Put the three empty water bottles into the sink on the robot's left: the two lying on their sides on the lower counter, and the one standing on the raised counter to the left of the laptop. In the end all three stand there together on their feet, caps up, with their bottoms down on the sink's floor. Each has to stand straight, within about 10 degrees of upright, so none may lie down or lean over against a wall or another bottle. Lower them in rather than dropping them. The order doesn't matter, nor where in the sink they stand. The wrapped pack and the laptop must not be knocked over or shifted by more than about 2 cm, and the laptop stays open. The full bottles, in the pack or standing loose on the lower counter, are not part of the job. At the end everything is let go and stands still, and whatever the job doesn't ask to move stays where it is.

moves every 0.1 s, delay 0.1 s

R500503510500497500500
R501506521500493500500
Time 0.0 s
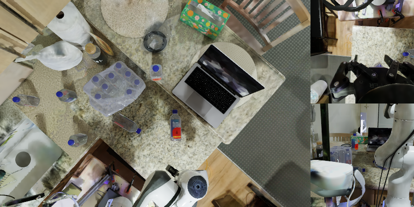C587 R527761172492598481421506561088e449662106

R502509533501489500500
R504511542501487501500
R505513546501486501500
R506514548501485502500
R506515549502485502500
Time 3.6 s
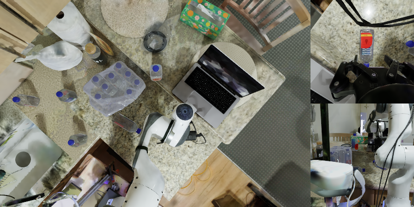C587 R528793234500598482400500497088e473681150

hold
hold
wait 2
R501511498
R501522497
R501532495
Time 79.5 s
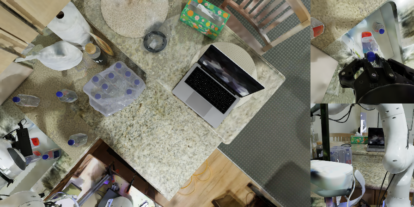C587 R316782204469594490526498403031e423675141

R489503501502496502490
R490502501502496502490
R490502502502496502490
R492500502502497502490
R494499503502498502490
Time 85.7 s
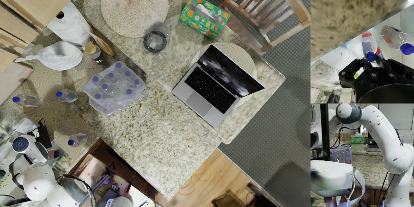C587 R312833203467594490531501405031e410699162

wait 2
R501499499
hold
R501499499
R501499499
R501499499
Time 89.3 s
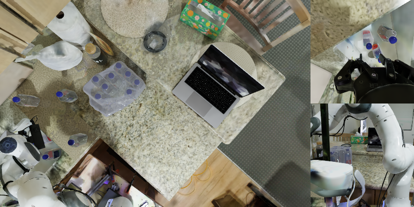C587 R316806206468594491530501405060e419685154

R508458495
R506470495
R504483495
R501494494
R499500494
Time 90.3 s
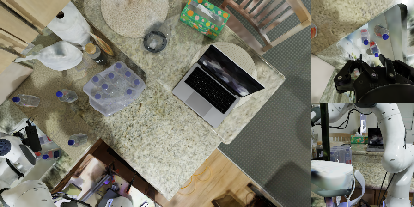C587 R318796205468594489530499405060e423679148

R498500501
R498501501
R498501501
R498501501
R498501501
R499501501
R499501501
R499501501
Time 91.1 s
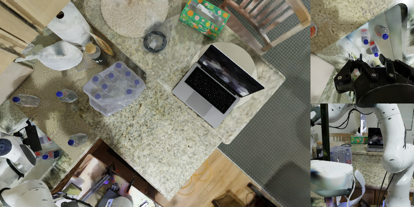C587 R318796205467594489531499405060e423679149

hold
hold
hold
hold
hold
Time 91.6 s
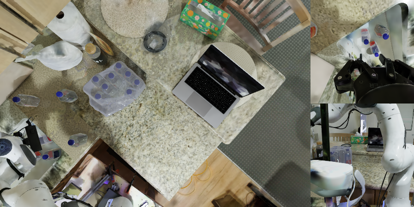C587 R318796205467594489531500405060e423679149

hold
hold
hold
hold
hold
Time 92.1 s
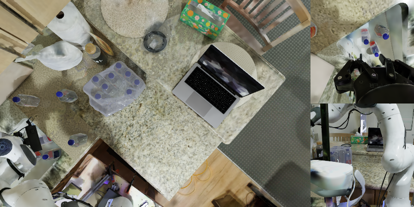C587 R318796205467594489531500405060e423679149

hold
hold
hold
hold
hold
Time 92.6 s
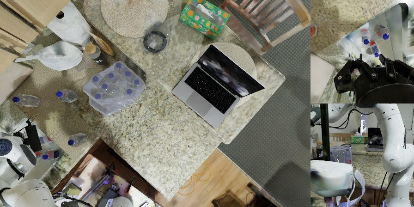C587 R318796205467594489531500405060e423679149

done
